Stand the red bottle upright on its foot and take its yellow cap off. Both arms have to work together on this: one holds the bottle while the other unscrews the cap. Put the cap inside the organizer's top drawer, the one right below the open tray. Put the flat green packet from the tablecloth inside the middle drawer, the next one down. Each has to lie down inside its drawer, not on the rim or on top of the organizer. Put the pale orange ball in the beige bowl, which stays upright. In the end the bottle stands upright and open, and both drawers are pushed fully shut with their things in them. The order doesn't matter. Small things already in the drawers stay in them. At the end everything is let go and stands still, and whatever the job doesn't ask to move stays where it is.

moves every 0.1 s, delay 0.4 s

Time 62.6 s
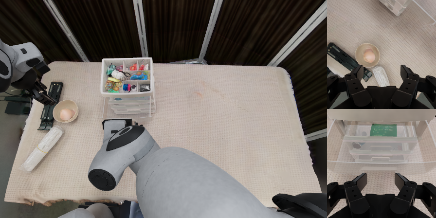C568 R462676305498576564600500503049e531548222 L395643321500600500565500424068e434543213

R499505497
R499505497
R499505497
R498504498
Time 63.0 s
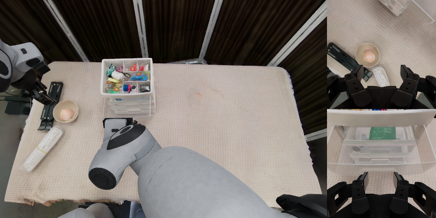C568 R462675306498576565600500502046e532548222 L395643321500600500565500424068e434543213

R498504498
R497501491494500500500
R497497483490501500500
R498493478487506500500
R500488476486510501500
R503483474488521502500
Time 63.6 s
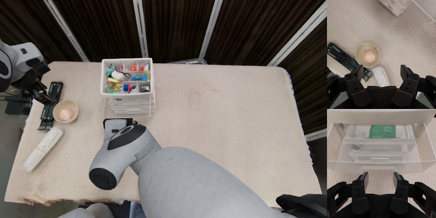C568 R462676305499578563600500503046e532548222 L395643321500600500565500424068e434543213

R507480473489530502500
R516487460488535500539
R522495448487536499539
R533509436487531498535
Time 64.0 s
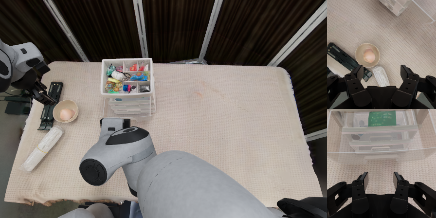C568 R460675298503586550600501492046e533548221 L395643321500600500565500424068e434543213

R542520428488527498526
R550527423488523498517
R554529421488521498508
R547522433491517498500
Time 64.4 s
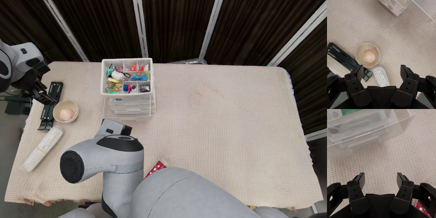C568 R464674285517593534591497460068e536546217 L395643321500600500565500424068e434543213

R539516445493514499500
R524506466497509500500
R512499482499506501500
R504495492501504501500
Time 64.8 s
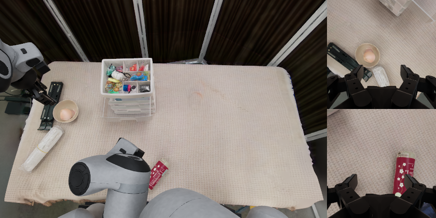C568 R477685263526595516581488443085e539545214 L395643321500600500565500424068e434543213

R500494497501503502500
R500495497502502501500
R501496497
R501497497
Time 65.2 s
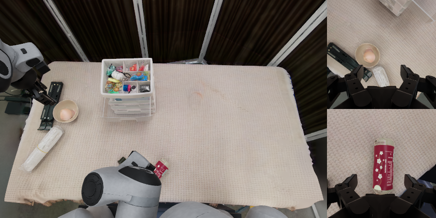C568 R483687255527596510578484439085e542544212 L395643321500600500565500424068e434543213

R501497498
R501498500
R501499501
R501500502
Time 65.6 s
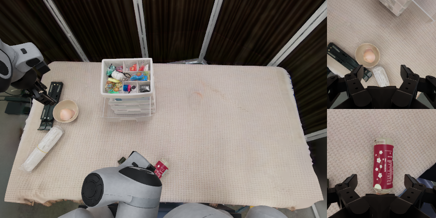C568 R483687254527596511577486437085e543544212 L395643321500600500565500424068e434543213

R501500502
R501500502
R501500502
hold
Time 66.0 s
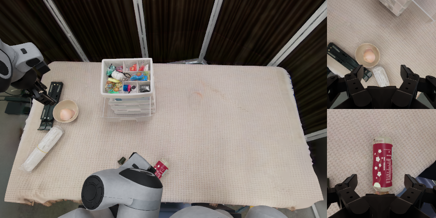C568 R483686254526596511576486437085e544544212 L395643321500600500565500424068e434543213

hold
hold
R502511502498501498500
R504522503496501496500
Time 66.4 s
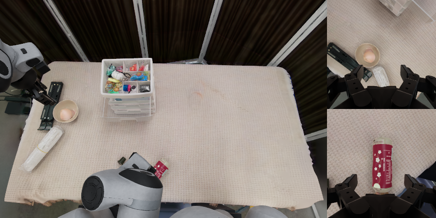C568 R483686254527596512577486437085e544544212 L395643321500600500565500424068e434543213

R507537505494502494500
R509550507492502492500
R506551508492502493500
R503548509493502495500
R501542509495501498500
R500536509496501500500
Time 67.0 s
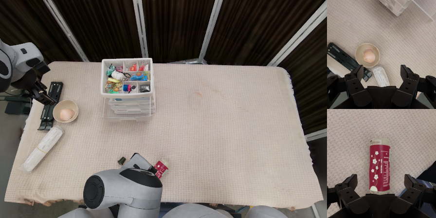C568 R486691253532594509575481437085e539545214 L395643321500600500565500424068e434543213

R499526508497500501500
R497517507
R495511507498500502460
R494507507498500502460
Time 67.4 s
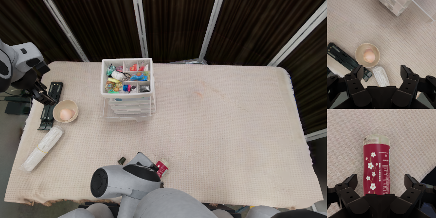C568 R489702254537593505573474437085e528549218 L395643321500600500565500424068e434543213

R495506507498500502460
R496507507498500502460
R497507505498500502460
R498506503498500501460
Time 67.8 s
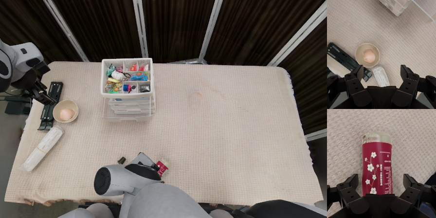C568 R489705254537593505573474437066e525550220 L395643321500600500565500424068e434543213

R499506502499500501460
R499506502499500501460
R499506502499500500460
R499506502
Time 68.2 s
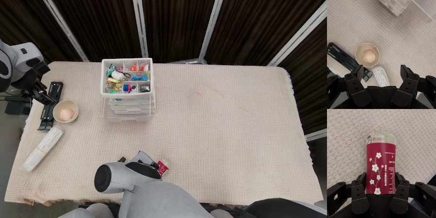C568 R489705255536593504573474437047e525550220 L395643321500600500565500424068e434543213

R499506502
R499506502
R499506502
R499506502
R499505502
R499505502
R499506502
R499490503
R499474504499500501490
R498467514495503510490
R500462522490507517490
R503460533485511527490
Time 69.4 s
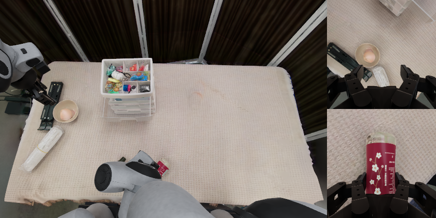C568 R489705255536593503573474437047e526550220 L395643321500600500565500424068e434543213

R505461540482514534490
R507463542481515537490
R505465541481514538490
R501469534481514538490
